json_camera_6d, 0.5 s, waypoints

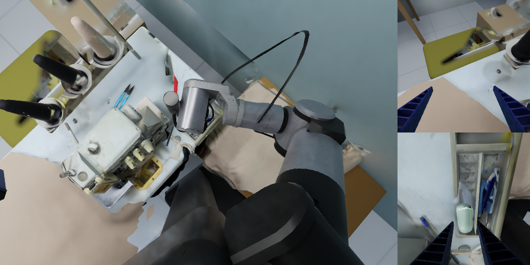R -29 -35 708, -2 4 100, 76 65 -1, 42. L -595 129 480, -33 -71 62, 92 -38 7, 103. Camera 727, 2 -4 -100
{"right": {"position": [-0.029, -0.035, 0.708], "rotation": [0.653, -0.756, 0.047, 0.757, 0.653, -0.010], "gripper": 0.042}, "left": {"position": [-0.595, 0.129, 0.480], "rotation": [-0.186, -0.598, -0.779, 0.925, -0.375, 0.067], "gripper": 0.103}}

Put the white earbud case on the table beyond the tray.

{"right": {"position": [-0.028, -0.036, 0.713], "rotation": [0.653, -0.756, 0.048, 0.757, 0.654, -0.009], "gripper": 0.041}, "left": {"position": [-0.595, 0.129, 0.480], "rotation": [-0.186, -0.598, -0.779, 0.925, -0.375, 0.067], "gripper": 0.103}}
